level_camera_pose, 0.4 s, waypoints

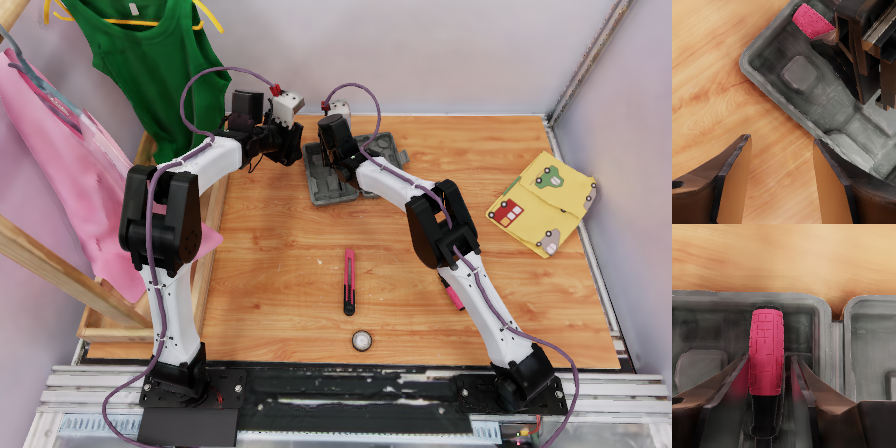R -19 821 709, -16 50 85, 98 -1 19, 28. L -120 750 656, 50 59 63, 79 -2 -62, 41. Camera 854, -2 86 51, 100 2 0
R495705427484550585598499519028 L470688414550559563579498438041

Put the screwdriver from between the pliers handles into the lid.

R495698427484549585598500519028
